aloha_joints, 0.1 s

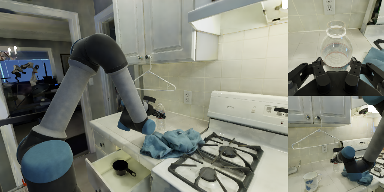R joints -182 -56 122 -213 -100 6, 661 68 105, 82 -20 -53, -24 -97 0, 61. Camera -85 -446 443, 74 64 -21, 65 -76 -6
[-3.179, -0.972, 2.124, -3.724, -1.743, 0.110, 0.71]

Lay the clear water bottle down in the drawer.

[-3.178, -1.004, 2.132, -3.700, -1.744, 0.111, 0.71]
